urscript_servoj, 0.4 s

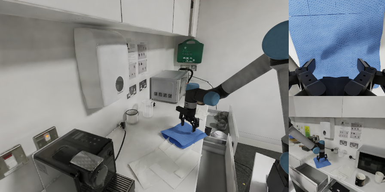R joints -211 -70 117 -136 -88 -89, 509 -142 41, 0 3 -100, 85 -53 -2, 85. Camera 412 699 576, 41 -84 -35, -90 -44 -2
servoj([-3.6847, -1.2195, 2.0424, -2.3809, -1.5444, -1.5540])
rq_move(0)

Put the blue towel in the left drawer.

servoj([-3.5754, -1.1773, 2.0002, -2.3969, -1.5722, -1.4709])
